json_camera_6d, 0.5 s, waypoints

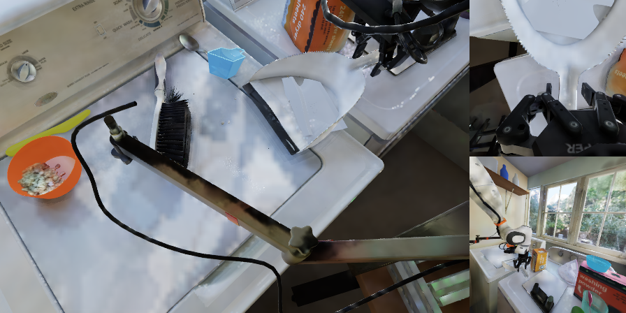R 283 -201 644, -2 49 87, -48 -77 42, 52. Camera 533, 0 -46 -89
{"arm": {"position": [0.283, -0.201, 0.644], "rotation": [-0.879, 0.410, -0.244, -0.477, -0.772, 0.419], "gripper": 0.052}}

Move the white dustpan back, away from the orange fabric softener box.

{"arm": {"position": [0.281, -0.199, 0.644], "rotation": [-0.875, 0.405, -0.267, -0.483, -0.775, 0.408], "gripper": 0.053}}
